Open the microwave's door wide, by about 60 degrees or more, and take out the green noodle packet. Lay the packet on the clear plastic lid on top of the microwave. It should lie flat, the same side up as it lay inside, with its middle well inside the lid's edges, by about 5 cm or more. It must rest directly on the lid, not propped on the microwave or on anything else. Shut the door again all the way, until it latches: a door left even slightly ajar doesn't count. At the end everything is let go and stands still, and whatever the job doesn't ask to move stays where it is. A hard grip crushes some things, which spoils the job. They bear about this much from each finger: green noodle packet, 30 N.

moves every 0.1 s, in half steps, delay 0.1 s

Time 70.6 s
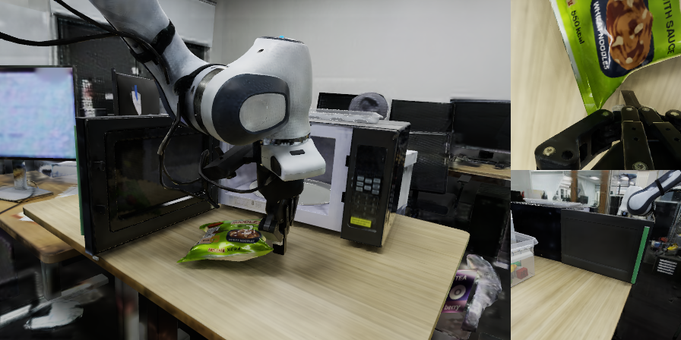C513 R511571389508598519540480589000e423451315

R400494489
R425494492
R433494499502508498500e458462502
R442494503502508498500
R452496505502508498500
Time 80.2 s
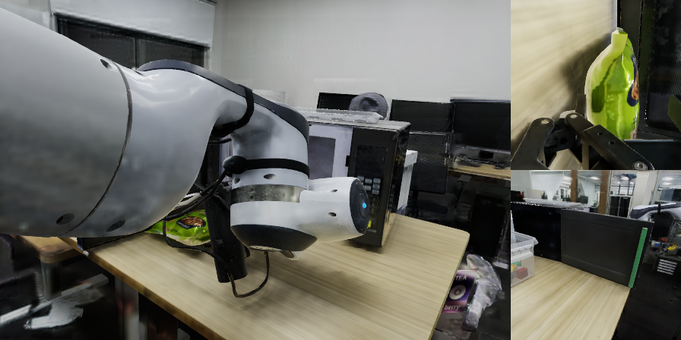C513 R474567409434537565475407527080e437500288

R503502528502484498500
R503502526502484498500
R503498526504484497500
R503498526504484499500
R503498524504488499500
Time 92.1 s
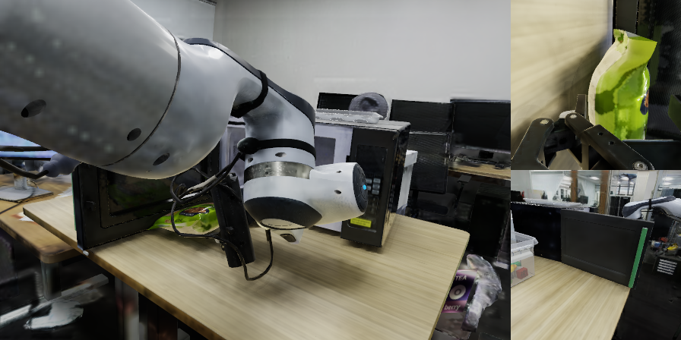C513 R473565415429538559471408525080e440494299

R494496511
R494496511
R492498514
R489500518
R488500521
R486502523
R485502527
R483504530
R480506532
R478506535
R478506535
R478506535
R480506534
R480506534
R480506534
R480506534
R480506534
R480506534
R480506534
R480506534
R485504525
R488502521
R489500516
R492500512502500500475
R495498507502500500475
R493498507502498500478
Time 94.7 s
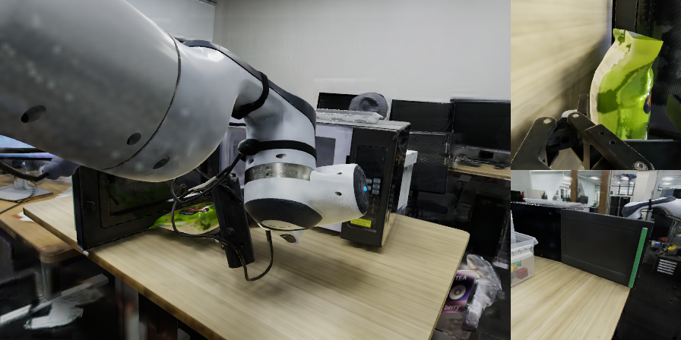C513 R474565414429538560471407525072e440494299

R490496510502498502489
R490494510
R490494510
R490496510
R490496510
R490496510
R490494510
R490496510
R490496510
R490496510
R490496510
R490496510
R495498505
R500500500
R506502497
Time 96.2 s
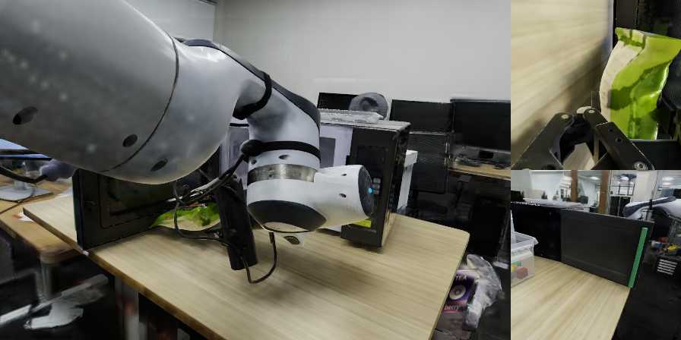C513 R475565413430538560472407525056e440495298

R511504492
R520508488
R528510485
R542512476
R553514469
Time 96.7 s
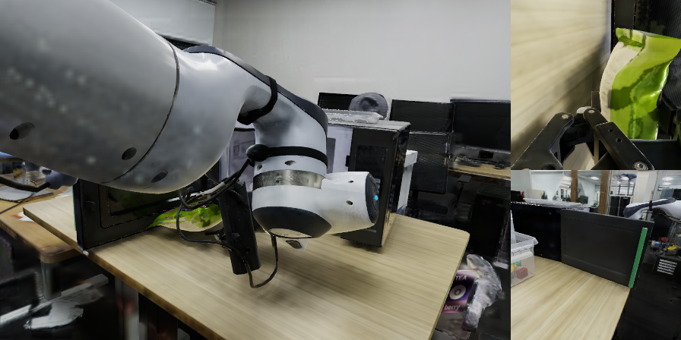C513 R476565411428535560474406523056e440497298

R569516456499498494500
R580518448497498493500
R588518440497498493500
R589518442496498491500
R571520458496498491500
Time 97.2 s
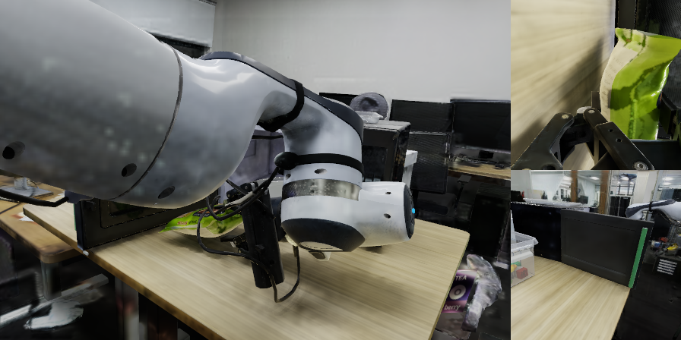C513 R485564403427533560475406522056e441500301

R566520463494498491500
R559520468494498491500
R557520469494498491500
R553518469494498491500
R543518478494498491500
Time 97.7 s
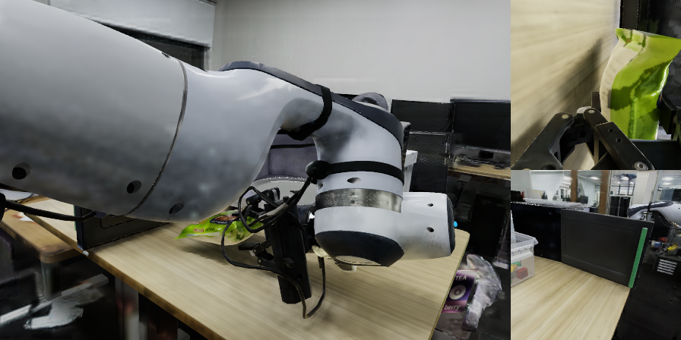C513 R494565397427532561476405521056e442504306

R539516480494498489500
R535516483492498489500e505500546
R535514481492498489500e505498548
R535510483494500489500
R537504483494500489500
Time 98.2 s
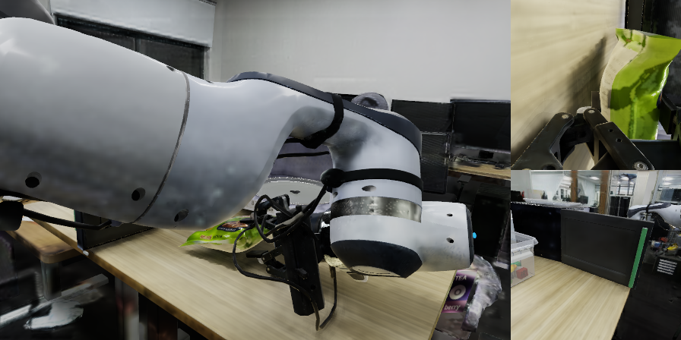C513 R497567394427532560476405522056e443508310

R537498483494500489500
R532498486494500491500
R529498492496500491500
R524502495497500493500
R520502498497500493500
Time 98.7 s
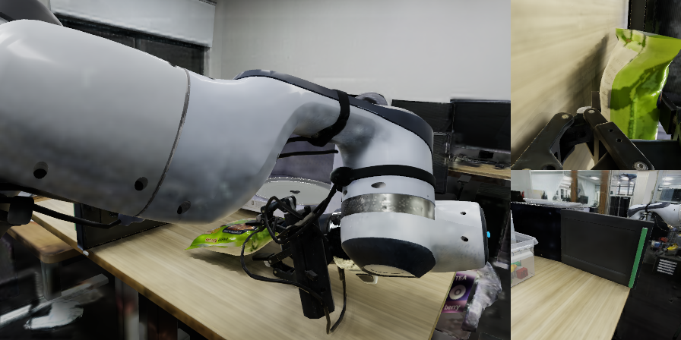C513 R500567391427534560475406523056e443509314

R520502498497500493500
R518502499496500491500
R516500497497500493500
R510498498497500494500
R506498497
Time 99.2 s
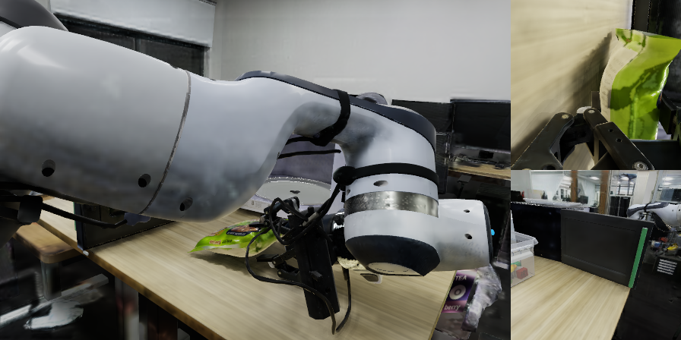C513 R502567392428536560473407523056e443509316

R501496496
R499496496
R497498496
hold
R496502499
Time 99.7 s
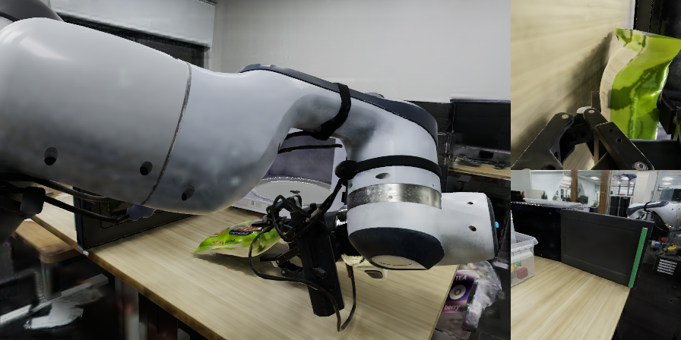C513 R503567391429537560471407524056e444509317

R494502501
R496500501
R496500503
hold
hold
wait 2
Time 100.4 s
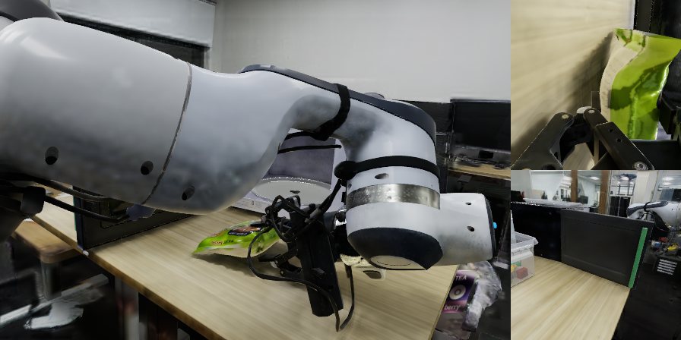C513 R502567391428537559472407524056e444508317

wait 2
R498494500497500494500
R496490503492500491500
R493482505486500480500
R489476504479500474500
R478472504469498467500
R468468504464498462500
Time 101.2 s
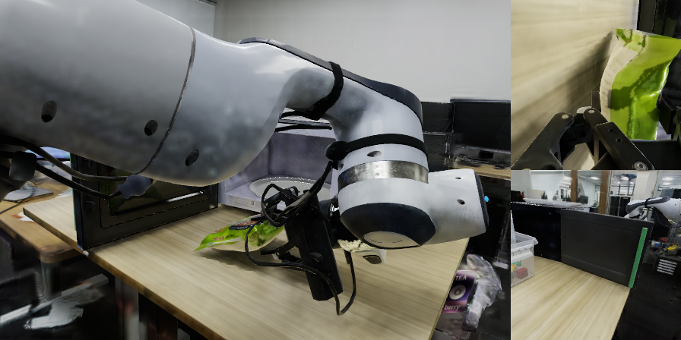C513 R502564394432545558465411528056e443500312

R461464508459498459500
R453460511457500457500
R449462512455500456500
R449464512454500454500
R449468512456500451500
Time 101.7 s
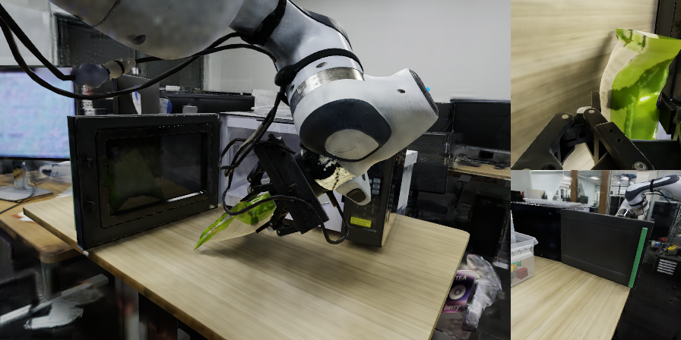C513 R498557398445570546446428544056e437476307

R450470514458500451500
R452472515458502451500
R452474515458502451500
R455476519460502449500e418394538
R457476522460500449500e418404548
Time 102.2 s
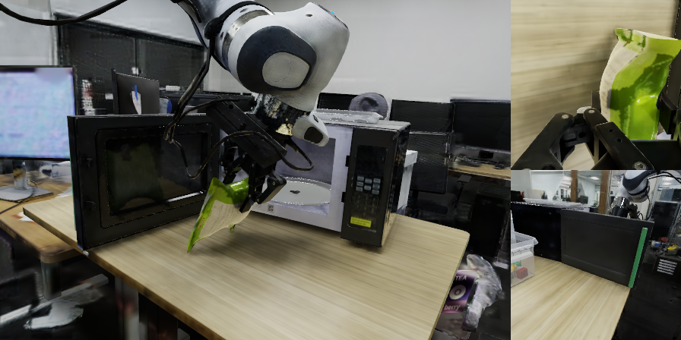C513 R489552403466590527431456557056e426455311

R460478526462500448500
R463480530464500450500
R467486531464500450500
R469490530467500453500
R478494525477500464500
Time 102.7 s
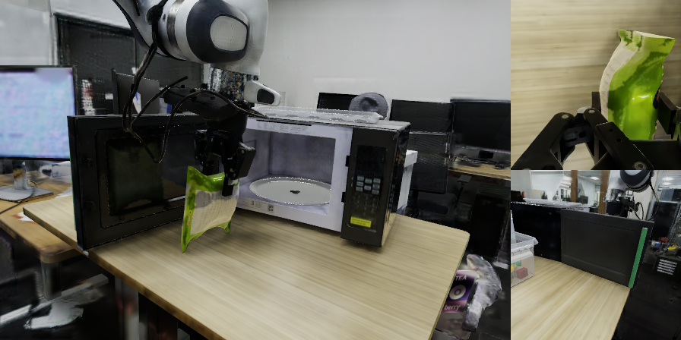C513 R481549408490599505423489563055e414441320

R486498523482500469500
R494500520485500472500
R496502521487498474500
R494502523489498476500
R493504526492498477500
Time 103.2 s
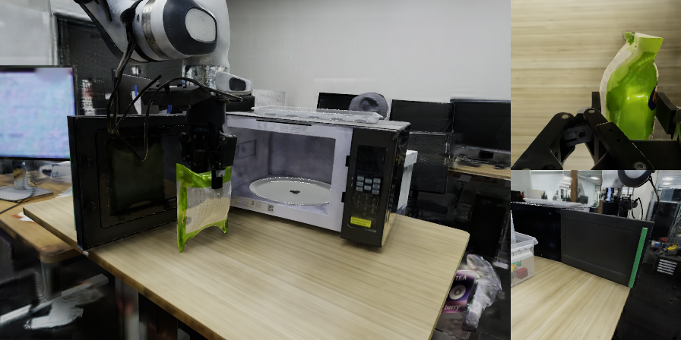C513 R476549410505600492424509564055e406436328

R493504528492498479500
R491504528492498479500
R495504527495498483500
R497504525498498488500
R500502520498496492500
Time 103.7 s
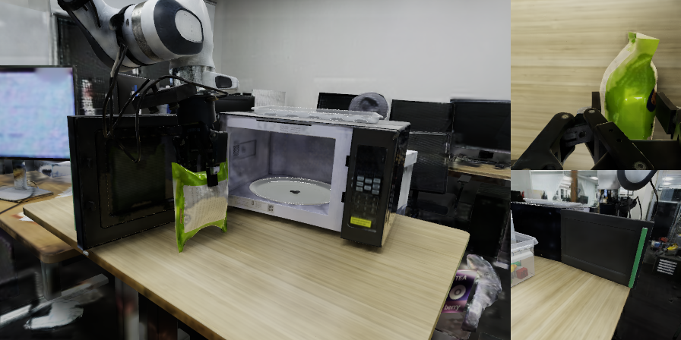C513 R474549412514598486425520563055e404435331

R502504520501496494500
R503504518501496494500
R503502518501496494500
R501502518
R501502516
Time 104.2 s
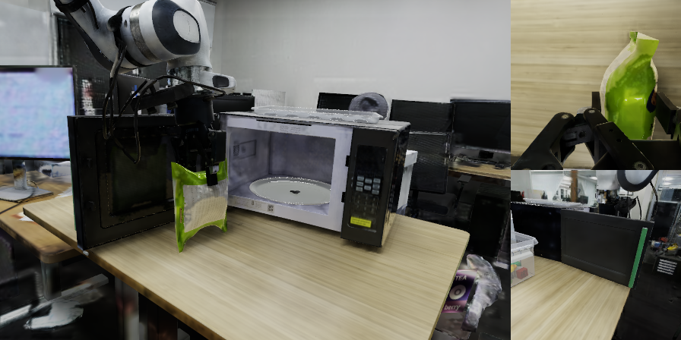C513 R474549412516597484425522562055e403435332

R503504514
R502504510
R502504508
R501504506
R501504504
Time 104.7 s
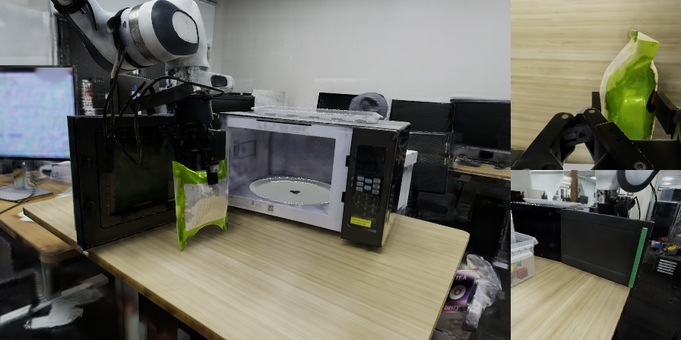C513 R475549414518597485425523562055e403435332

hold
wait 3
R502500510501502504507
R501500514499504506507
R501500516499504506500
R498498513502506508504
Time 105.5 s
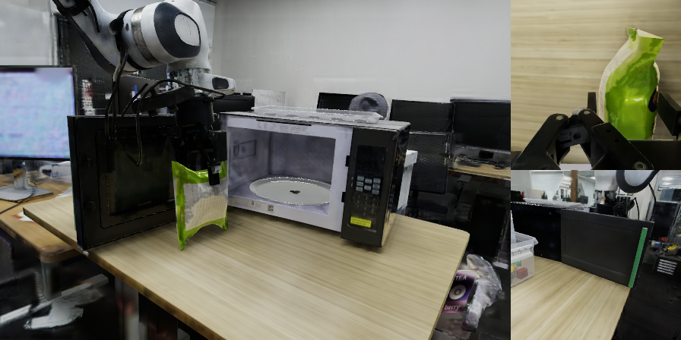C513 R475550415516598486425521563062e405436332

R493498507503508507500
R496498499506510511515
R500494492511512514511
R504490491511510512510
R506486491508506509500
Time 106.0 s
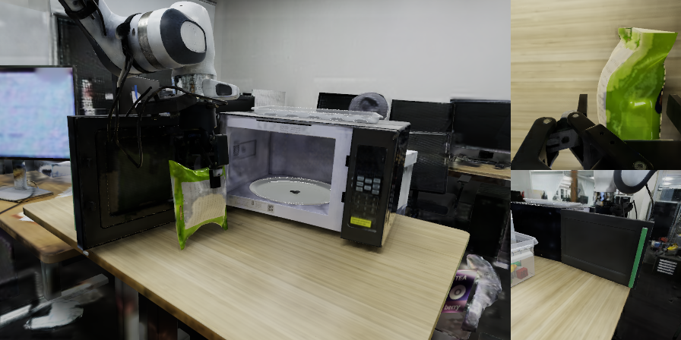C513 R474552416511599489427515567077e408438332

R503484495505500507500
R500482500503498506500
R498480500
R498480500
R499482496
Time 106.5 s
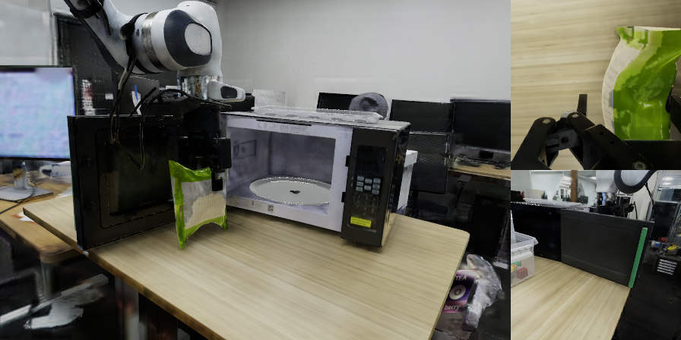C513 R475553416508599492428511569078e409438330

R498486492
R498492490
R498494490
R497496493
R497496494
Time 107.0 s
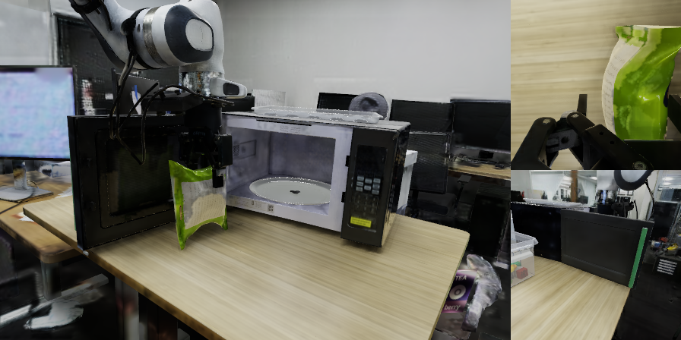C513 R475551416506600493428509568078e409438330

R499498496
hold
hold
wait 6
R500510500
R502514500
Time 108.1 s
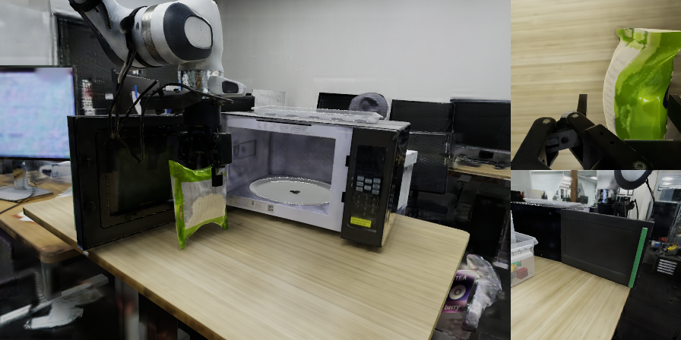C513 R475550415507599492428510568078e408438330

R502514500
R503518504
R505520505
R505520507
R506522509
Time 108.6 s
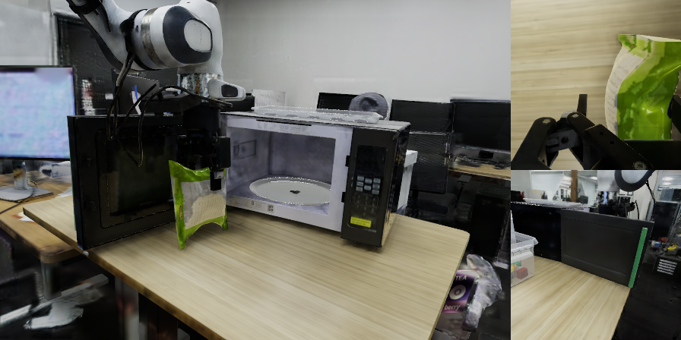C513 R474552414506599491428510568078e408438330

R508524511
R509522513
R511520514
R511516514
R509512515
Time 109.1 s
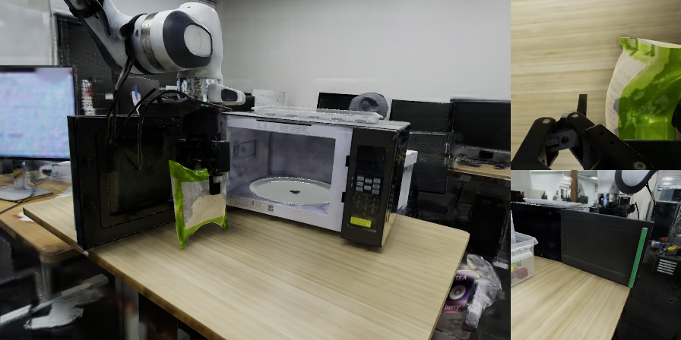C513 R474554413505599491428510568078e409438330

R509512515503500495500
R509510515503500495500
R507510513
R506508509
R503506506
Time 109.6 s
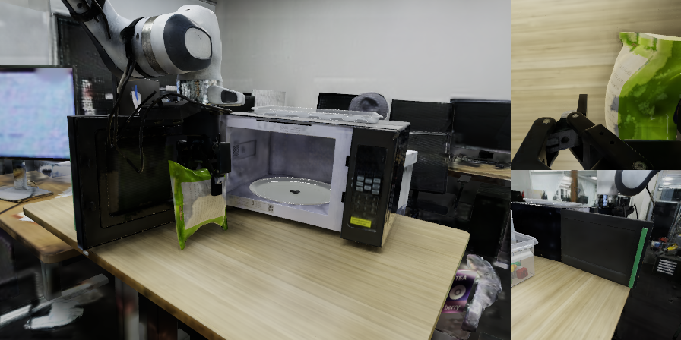C513 R475555415507599492427511568078e410439330

R502504502
hold
hold
hold
hold
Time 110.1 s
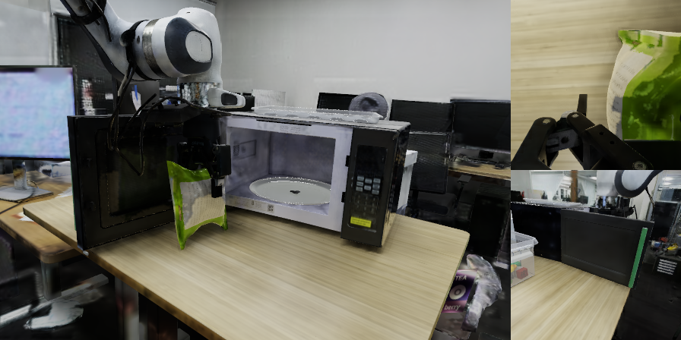C513 R475556415507599492428511568078e410439330

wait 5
R498498502500500500491
R495496505500500500491
R493498505500500500485
R489500506500500500492
R491500504500500500495
R492502502
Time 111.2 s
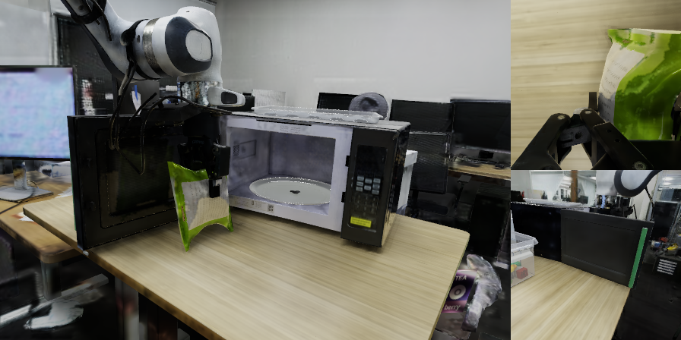C513 R475555416508599493428511568060e410439331

R492500502
R492500502
R492500502
R492500502
R494500499
R494500499
R494500499
R496500499
R496500499
R496500499
R496500499
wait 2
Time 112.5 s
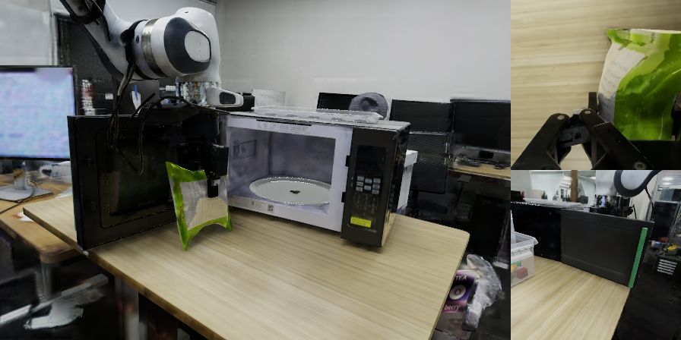C513 R474556417507599493428511568061e410439331

R499500496
R501498496
R501498496
R501498496
R501498496
R501498496
R501498496
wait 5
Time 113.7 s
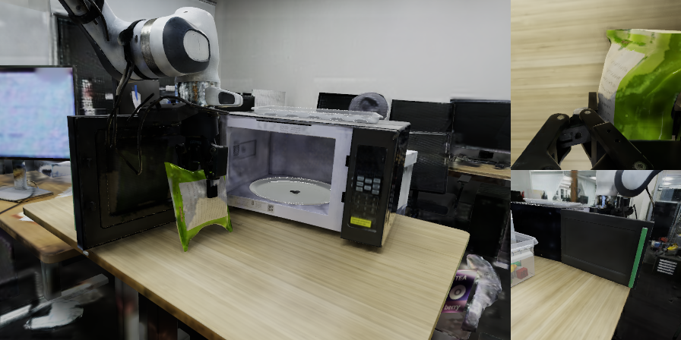C513 R474556416508599492428511568061e410439331

hold
R500500502500500502505
R500500502500500502505
hold
hold
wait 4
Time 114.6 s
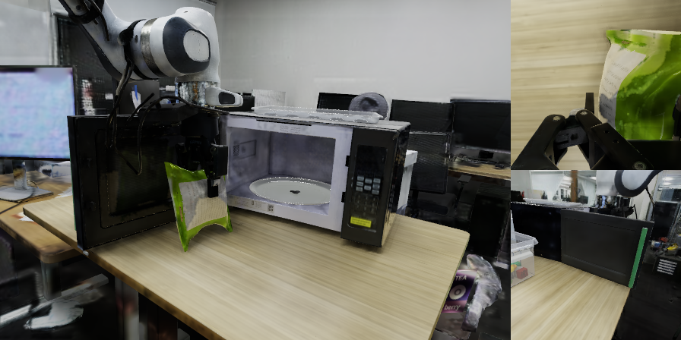C513 R474556416507599492428511569066e410439331

hold
hold
R502500502500500500493
R502500502500500500493
R502500502500500500495
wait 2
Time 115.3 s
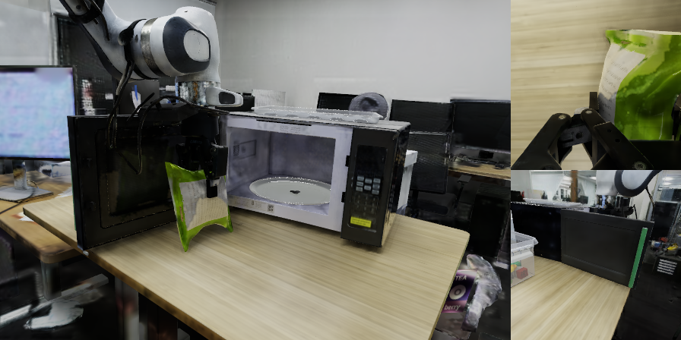C513 R474555416507599493428510569059e410439330

hold
hold
hold
hold
hold
hold
hold
hold
hold
R500500500500500500504
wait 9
R500500500500500500494
R500500500500500500494
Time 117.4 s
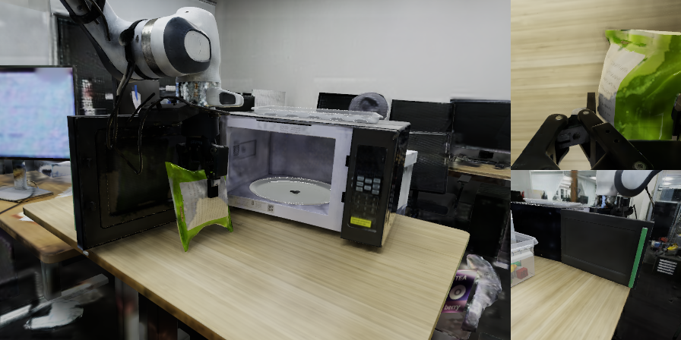C513 R474556416507599493428510569063e410439330

hold
hold
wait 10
R505478493508506509500
R511454486518512517500
R518432478525518524500
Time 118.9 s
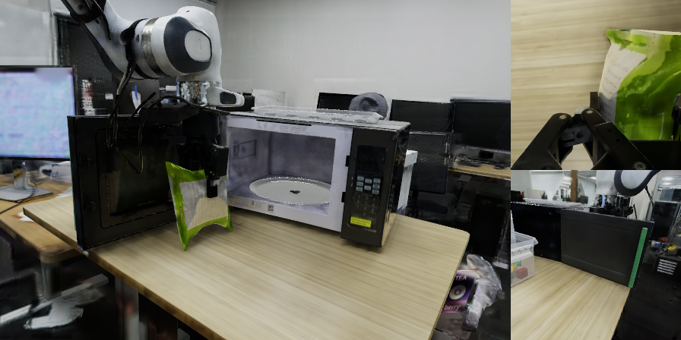C513 R474555416505600494429507570058e410439329

R529414470529520525500
R533404469531522523500
R530402474533524522500
R526404477532526520500e487492431
R523406479532528520500e485494434
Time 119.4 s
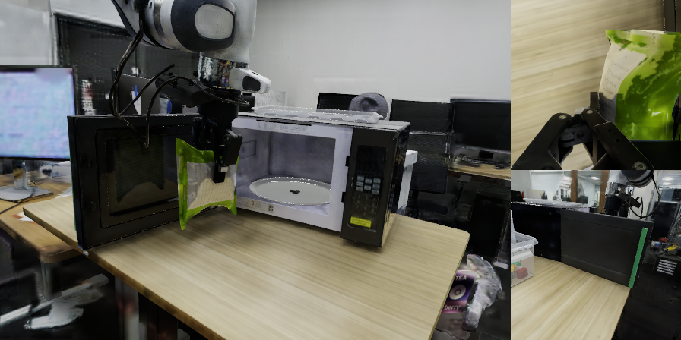C513 R478543412489598514440482578058e409438320

R521408480532530518500
R521410484534530518500
R522412486534532516500
R522414486534532516500
R520416486533532514500
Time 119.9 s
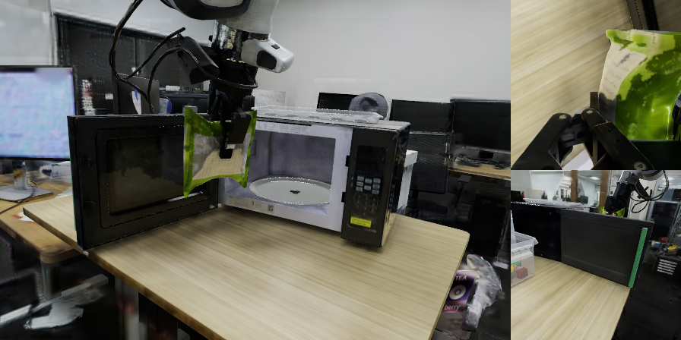C513 R483528408483592535459461582058e406436310

R520418486535534514500
R518418486535534512500e477504425
R518420486535536512500e473506424
R521418492536538509500
R522416498536540509500
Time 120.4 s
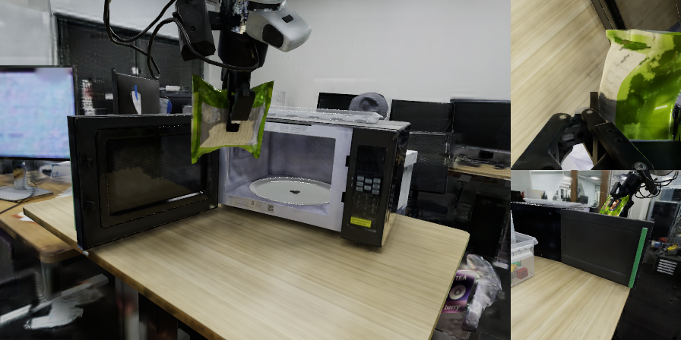C513 R487513405484581556478442578058e402436300

R525414503538540507500
R526414509536540505500
R532414516535540503500
R532416520535540503500
R538422529535540501500
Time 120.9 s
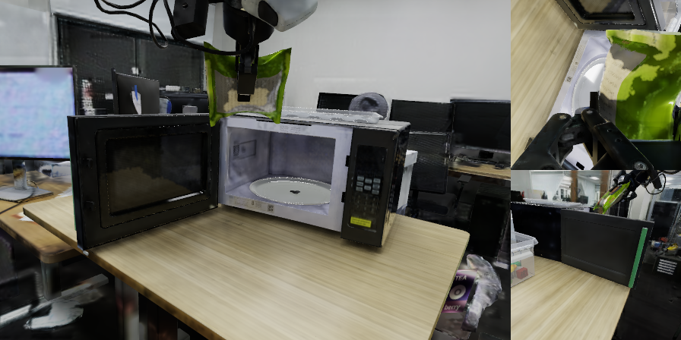C513 R493498407497566575495425566058e399437291

R539428535535542501500
R544444551533538500500
R547456562529536501500
R540468561524528499500
R546478569518524501500
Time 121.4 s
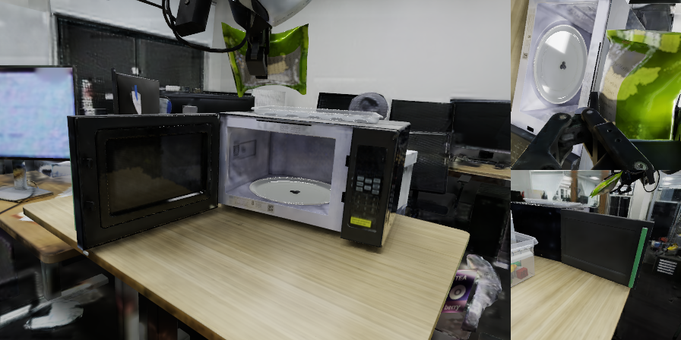C513 R502488415515551585507414551058e401439290

R550482568516522501500
R555480563515520501500
R548478546512516500500
R544476538510512500500
R543476532508510500500
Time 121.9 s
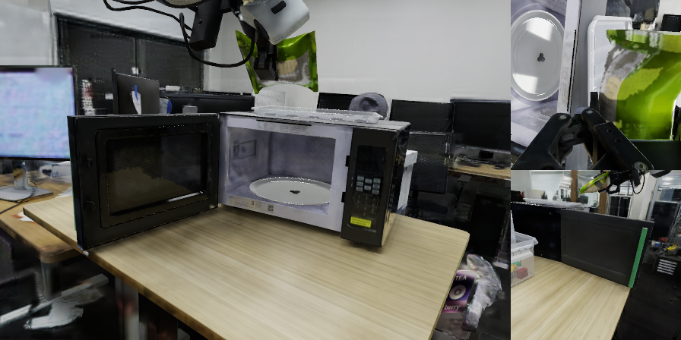C513 R508488426523545586511411544058e408442296

R543474530508510500500
R538474529508510500500
R534476526508510500500
R528476521508508500500
R528476519506508499500
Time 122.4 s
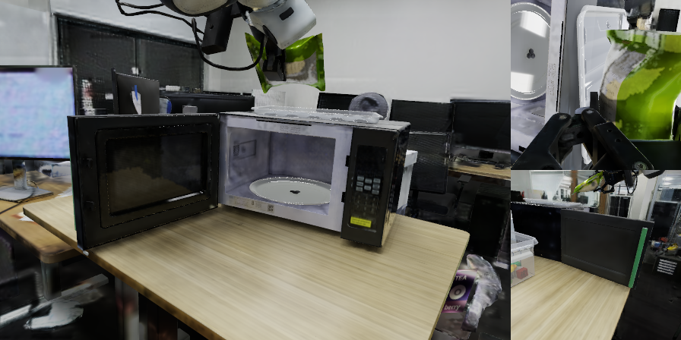C513 R512488431525544586511410542058e412443300

R528476517506508499500
R528476517506508499500
R525476514506508501500
R522478510506508501500
R519478504506508501500
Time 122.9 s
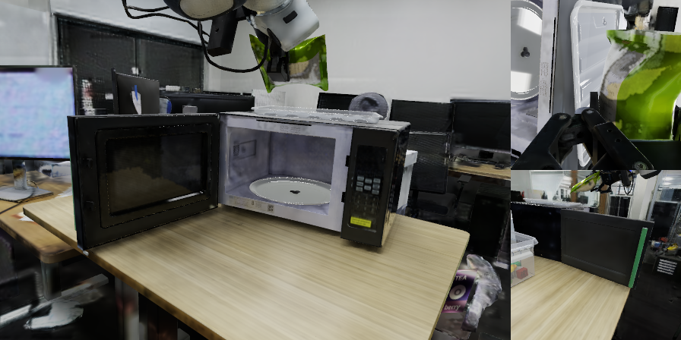C513 R514488434526543587511410541058e414444303

R516478501506508499500
R516478501506506499500
R515478501504506499500
R511480502504504501500
R506484501
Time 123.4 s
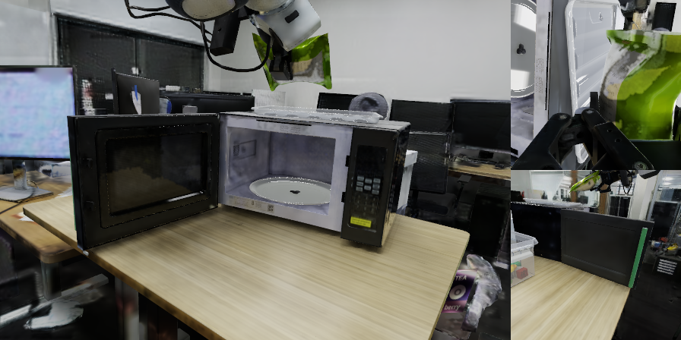C513 R516487435528542587512409540058e415445303

R502490502
R500496500
hold
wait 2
R515502524
R532506549502500498500
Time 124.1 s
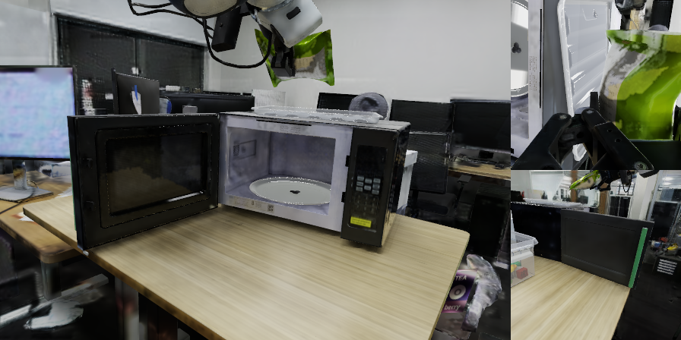C513 R517485435528541587513409538058e416445304

R542510561
R553516573
R559520576502502498500
R560518568
R560520570
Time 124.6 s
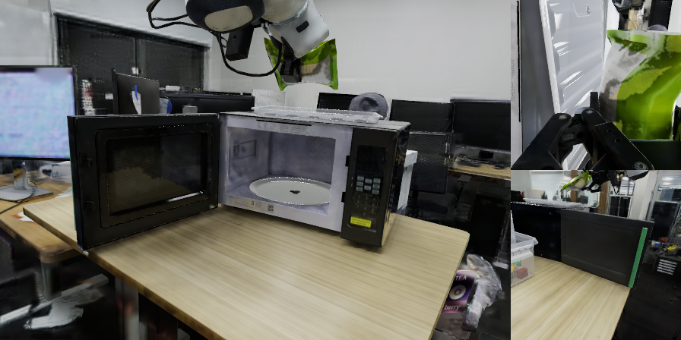C513 R523488446529540587513408538058e422449313

R563524571502502498500
R559520564
R558524568504502497500
R556522567
R551516555504502497500
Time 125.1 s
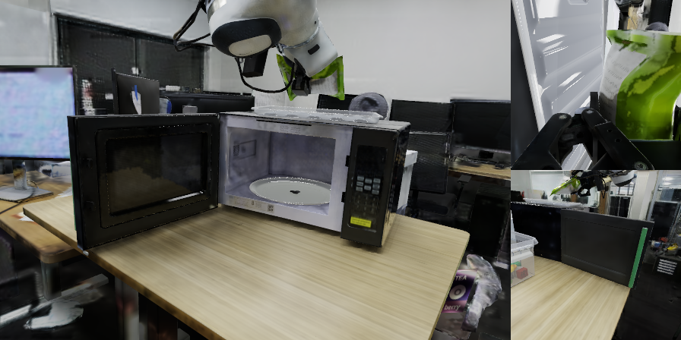C513 R530494459529539587513408537058e429458326

R546514550506502497500
R539510541506502497500
R535506532
R531504523
R528502517
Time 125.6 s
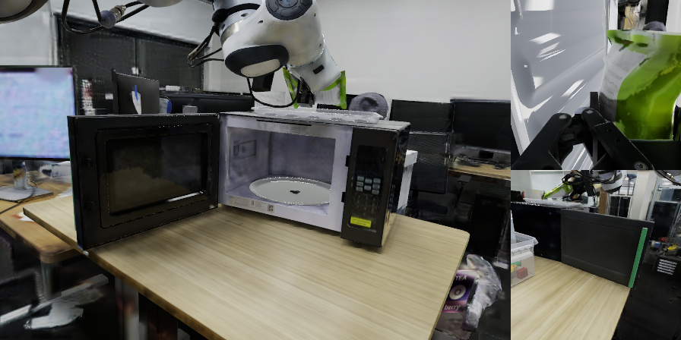C513 R535500469529537588514407534058e433466335

R525498514
R521496512
R518494509
R518494507
R517496505
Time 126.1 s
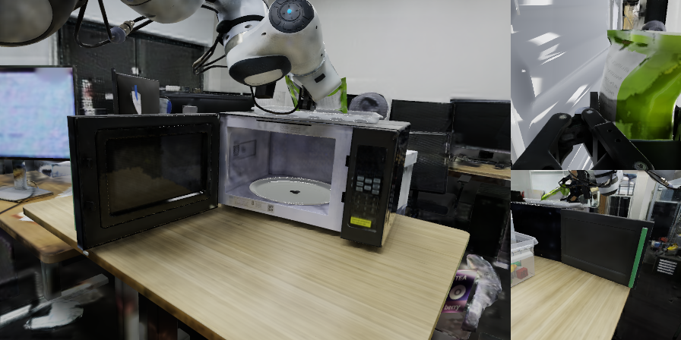C513 R536503472530536588514407534058e434470339

R516496501
R516496499
R514496497
R513496495
R513496495
